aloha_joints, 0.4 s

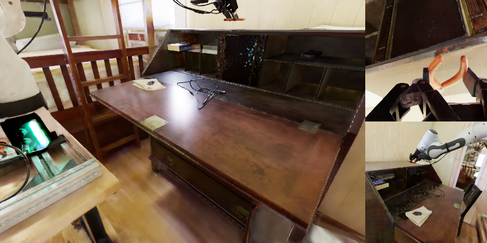R joints -34 29 27 -88 -43 149 45, 810 -190 295, 57 -29 -77, 47 88 2, 50. Camera -38 -641 274, 65 59 -48, 66 -75 -2
[-0.601, 0.500, 0.476, -1.535, -0.747, 2.601, 0.778, 0.56]

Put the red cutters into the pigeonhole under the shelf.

[-0.740, 0.318, 0.598, -1.827, -0.637, 2.752, 0.606, 0.11]
